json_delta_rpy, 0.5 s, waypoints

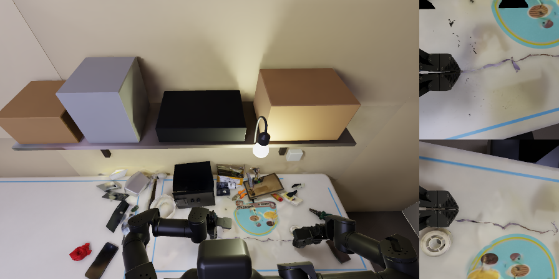R 242 -436 44, -1 22 -98, 100 6 1, 1. L 301 3 46, -3 -14 -99, -97 25 0, 1. Camera -59 29 1256, 67 -2 -75, -4 -100 -1

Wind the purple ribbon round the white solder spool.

{"right": {"position": {"x": 0.0, "y": -46.5, "z": -5.5}, "rotation": {"roll": 0.5, "pitch": 0.3, "yaw": -2.4}, "grip": 0.00}, "left": {"position": {"x": -5.6, "y": -25.5, "z": -12.0}, "rotation": {"roll": 0.1, "pitch": 0.1, "yaw": 0.0}, "grip": 0.00}}
